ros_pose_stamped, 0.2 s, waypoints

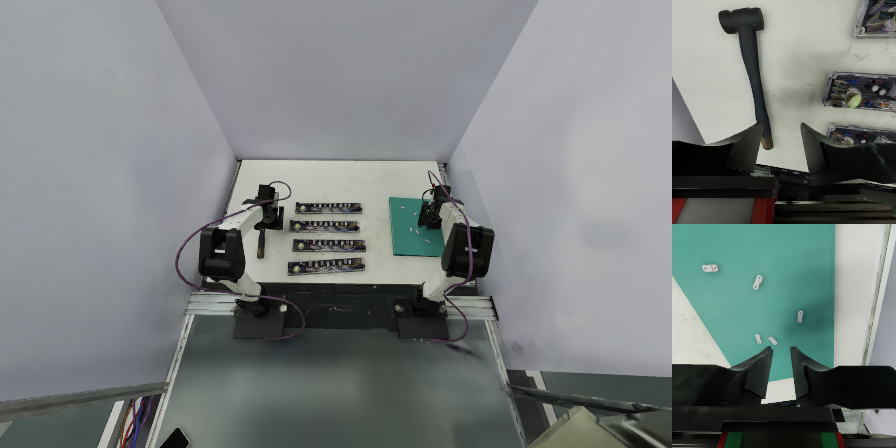R 339 -375 70, 38 -9 -92, -27 -96 -2, 26. L 329 303 73, 36 15 -92, 3 -99 -14, 60. Camera -175 7 967, 50 1 -86, 0 -100 -1
right_pose: {position: {x: 0.3389, y: -0.3749, z: 0.0697}, orientation: {x: 0.970, y: -0.138, z: 0.200, w: 0.018}}
right_gripper: {position: 0.0261}
left_pose: {position: {x: 0.3290, y: 0.3033, z: 0.0730}, orientation: {x: -0.980, y: -0.003, z: -0.186, w: 0.074}}
left_gripper: {position: 0.0598}

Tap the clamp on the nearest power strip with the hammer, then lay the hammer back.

right_pose: {position: {x: 0.3742, y: -0.4151, z: 0.0679}, orientation: {x: 0.959, y: -0.154, z: 0.237, w: 0.019}}
right_gripper: {position: 0.0270}
left_pose: {position: {x: 0.3893, y: 0.3470, z: 0.0840}, orientation: {x: -0.962, y: -0.009, z: -0.257, w: 0.090}}
left_gripper: {position: 0.0597}
